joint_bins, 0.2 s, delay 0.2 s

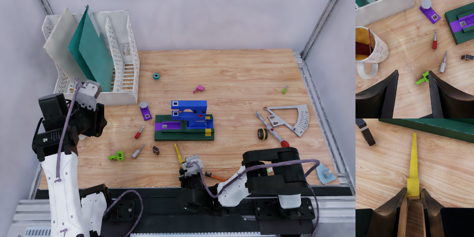R joints 90 110 34 35 66 38, 144 30 18, 91 32 -27, 33 -94 0, 16. L joints 16 44 56 -51 28 24, 229 302 238, 78 -26 -57, -34 -94 -4, 37. Camera -200 51 920, 53 0 -85, -1 -100 -1

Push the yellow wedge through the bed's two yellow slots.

128 116 130 110 128 128 0 128 128 128 128 128 128 109
